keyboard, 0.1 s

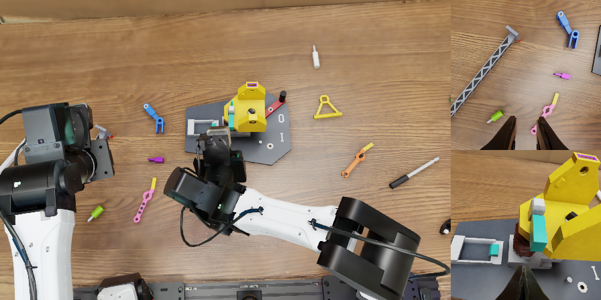R -31 778 287, 9 44 89, 99 -16 -2, 1. L -271 658 217, -13 89 44, 98 4 20, 17. Camera 900, -3 94 33, 100 4 0

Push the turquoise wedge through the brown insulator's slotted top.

R> d1 f1 x1 L> a2 r1 s1 x1
